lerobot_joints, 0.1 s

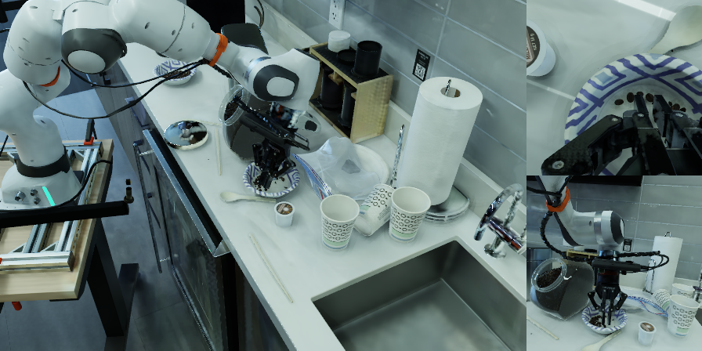R joints -35 37 39 -99 -40 105 -23, 578 -87 33, -30 -27 -91, -68 73 0, 15. Camera 506 -1091 921, 5 76 -65, 100 -6 0
{"j1.pos": -34.8, "j2.pos": 37.4, "j3.pos": 38.9, "j4.pos": -98.9, "j5.pos": -39.9, "j6.pos": 105.0, "j7.pos": -23.2, "grip.pos": 17}

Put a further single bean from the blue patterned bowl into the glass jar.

{"j1.pos": -34.9, "j2.pos": 37.6, "j3.pos": 39.0, "j4.pos": -98.7, "j5.pos": -39.9, "j6.pos": 104.9, "j7.pos": -23.5, "grip.pos": 16}
